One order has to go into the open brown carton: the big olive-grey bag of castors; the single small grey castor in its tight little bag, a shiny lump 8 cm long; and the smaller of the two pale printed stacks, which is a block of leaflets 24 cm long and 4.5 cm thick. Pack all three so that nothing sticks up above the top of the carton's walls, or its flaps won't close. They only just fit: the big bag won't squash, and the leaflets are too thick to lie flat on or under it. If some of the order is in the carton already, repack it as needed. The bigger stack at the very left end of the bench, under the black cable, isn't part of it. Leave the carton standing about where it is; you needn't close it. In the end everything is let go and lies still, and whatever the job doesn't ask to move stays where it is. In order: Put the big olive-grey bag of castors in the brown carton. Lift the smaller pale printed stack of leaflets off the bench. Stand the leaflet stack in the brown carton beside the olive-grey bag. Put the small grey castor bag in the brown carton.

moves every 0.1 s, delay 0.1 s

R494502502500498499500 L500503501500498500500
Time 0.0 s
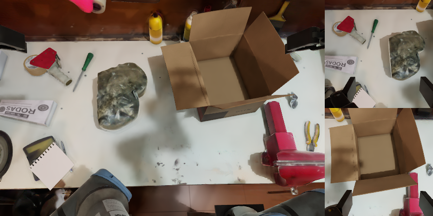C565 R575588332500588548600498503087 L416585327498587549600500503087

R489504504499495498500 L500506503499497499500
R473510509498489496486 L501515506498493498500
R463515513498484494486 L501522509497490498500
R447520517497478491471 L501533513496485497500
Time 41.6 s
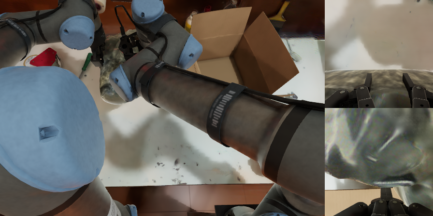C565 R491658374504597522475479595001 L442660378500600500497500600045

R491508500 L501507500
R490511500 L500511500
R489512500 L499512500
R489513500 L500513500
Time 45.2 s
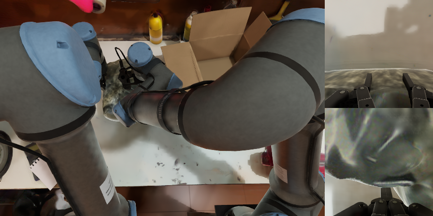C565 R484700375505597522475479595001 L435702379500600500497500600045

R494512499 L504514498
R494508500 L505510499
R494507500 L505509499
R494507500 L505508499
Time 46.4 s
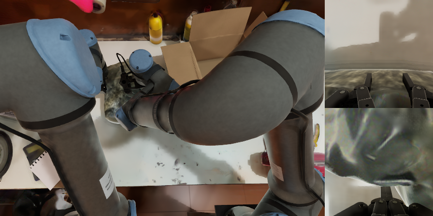C565 R484707375504597523475479594001 L434709379500600500497500600045

R504501500 L498502499
R505501500 L496502499
R504501499 L496501499
R504501499 L497501499
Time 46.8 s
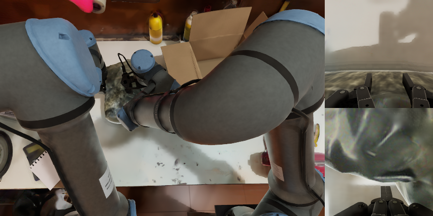C565 R485707375503597523475479594001 L433710379501600500498500600045

R502502499 L498501501
R502502499 L499501502
R501503499 L499501503
R501503498 L500501503
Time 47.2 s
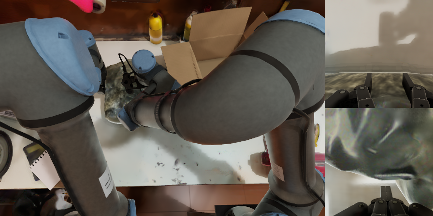C565 R485707375503597523475479594001 L433710379501600500498500600045

R501504498 L500501503
R501504498 L500500503
R501504498 L500500503
R501504498 L500500503
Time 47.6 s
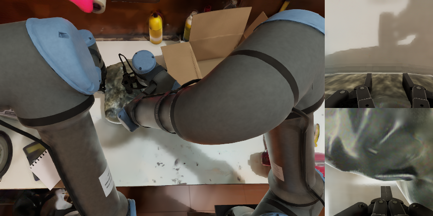C565 R485708375503597523475478594001 L432710380501600500497500600045

R501504498 L500501503
R501504498 L500500503
R501504498 L500500504
R501504498 L500500503
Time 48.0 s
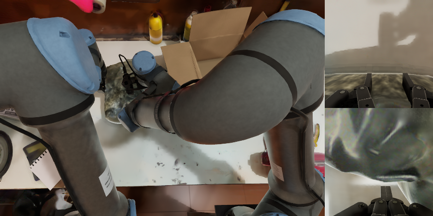C565 R485708374503597523475479594001 L432711381501600500497500600045

R501503499 L501501502
R500502499 L501500501
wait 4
R499500501 L502500501
R497499503 L503501501
R496498503 L505501501
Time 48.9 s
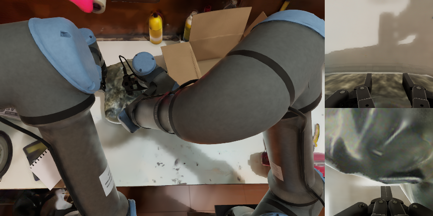C565 R485709374503597523475479594001 L433711382501600500497500600045

R494498503 L505501500
R494498501 L505501500
R492497502 L505501499
R492496502 L506501498
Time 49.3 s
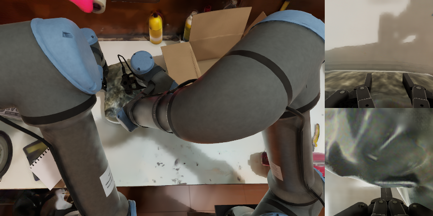C565 R484709374504597522475479595001 L434711382500600500497500600045

R491495502 L507501498
R492493502 L507499498
R492491502 L506497498
R492489502 L506494498
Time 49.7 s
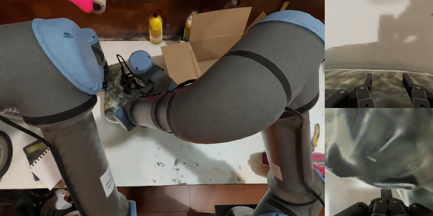C565 R484709374505598522475480595001 L434711382500600500497500600045

R491487503 L505492499
R491486503 L505491499
R491486503 L505491500
R492486503 L505491500
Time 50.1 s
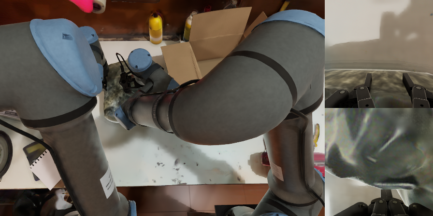C565 R484707374505598521475480595001 L434708382500600500497500600045

R492486503 L505491500
R492488503 L505494500
R492491503 L505497500
R492493503 L505499500
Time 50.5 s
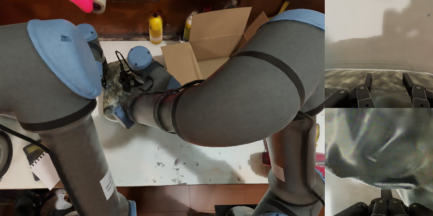C565 R484705374505598522475480595001 L434706382500600500497500600045

R492494503 L505499499
R492494503 L505499499
R492494503 L505499499
R492494503 L505499499
R492494503 L505499499
R492494503 L505499499
R492494503 L505499499
R492494503 L505499499
R492494503 L505499499
R492494502 L505499499
R492493502 L505498499
R493492502 L506497499500502499500
R493488502 L506494499
R493486502 L507491498
R494483502501498502500 L507488498
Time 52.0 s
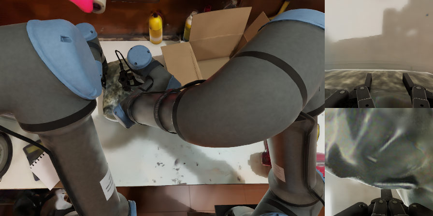C565 R484703374505598522475480595001 L434705382500600500498500600045

R494482502 L508487498500499499500
R495481502 L508486497
R495482502 L508486498
R495482502 L508486498
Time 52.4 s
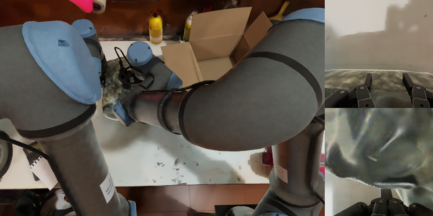C565 R484699375505597522474480594001 L435701382500600500497500600045

R496482502 L509486498
R495481502 L508485498
R495481502501498501500 L508485498
R495482502 L507486498500500499500
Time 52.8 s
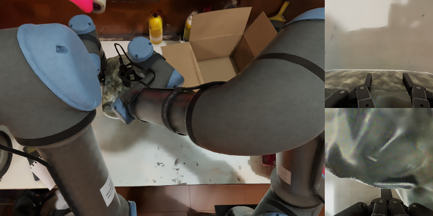C565 R485694374505598522474480594001 L435696381500600500497500600045

R495482502 L508486498
R495482502 L508485499501499499500
R495481502 L508485499
R495481502 L508485499
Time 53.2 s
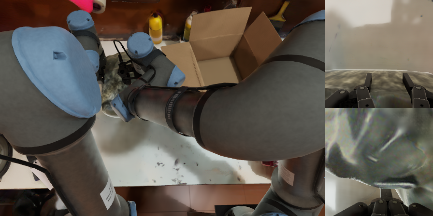C565 R485690374505598522472480594001 L436692380500600499496501600045

R496482501501498502500 L509486498
R495482502 L508486498
R495482502 L508485498500500499500
R495482501 L508486498
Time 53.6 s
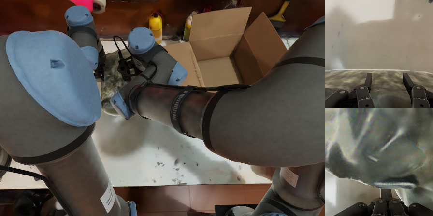C565 R486685374504597522471480594001 L436687380500600500495500600045

R495482501 L508485499
R496482501 L508485499500499499500
R495482501501498502500 L508485499
R495481501 L508485499
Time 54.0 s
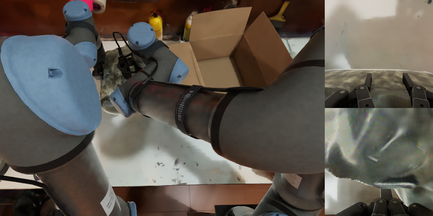C565 R486681374504597522471480594001 L437683380500600500494500600045

R495482501 L508485499
R495482501 L508485499
R495482501 L508485499
R495482501 L508485499
